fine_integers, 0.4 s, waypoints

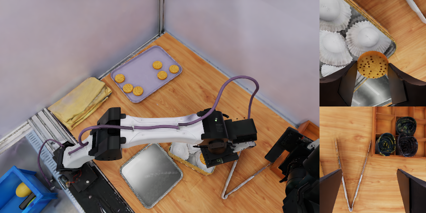R 468 -196 274, 82 -7 -57, 5 -98 19, 86. L 362 -36 103, 16 -29 -94, -53 -83 17, 48. Camera 156 2 764, 31 30 -90, 71 -71 0
46831,-19634,27364,26523,1989,13800,8620,36185,-3606,10332,27729,-7770,3446,4795

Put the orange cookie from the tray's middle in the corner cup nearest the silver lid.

46834,-19638,27376,26520,1985,13805,8620,36707,-4550,8541,27530,-7783,3765,3686
